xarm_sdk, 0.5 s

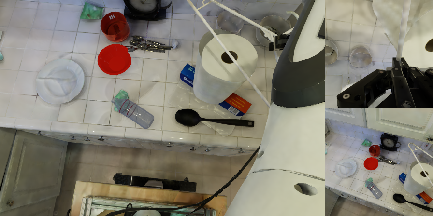R 546 -295 387, 35 24 -90, -25 95 16, 7. Camera 227 -34 860, 26 3 -97, 10 -100 0
arm.set_servo_cartesian([546.4, -295.3, 386.9, 170.0, 23.6, -169.3])
arm.set_gripper_position(65)

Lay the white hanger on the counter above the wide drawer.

arm.set_servo_cartesian([552.3, -371.3, 379.5, 167.8, 22.3, -173.4])
arm.set_gripper_position(4)
